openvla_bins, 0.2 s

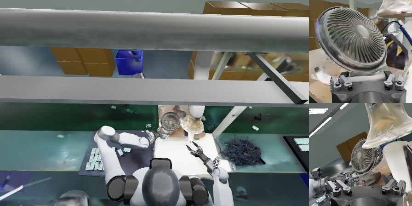R 298 345 1036, -58 -57 58, 75 -9 66, 90. L 131 261 1216, 78 -31 54, 59 62 -51, 78. Camera 1155, 2 -64 -77

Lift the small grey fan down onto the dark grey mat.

120 125 131 128 122 130 255 123 134 124 127 138 140 132
